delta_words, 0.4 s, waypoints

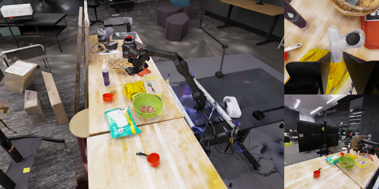R -60 741 1135, -36 90 25, 69 8 72, 25. Camera 831, 0 64 77, 100 0 0

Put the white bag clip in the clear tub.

R right 115 up 12 near 43 tipnear 3 cw 30 tipright 2 close 25
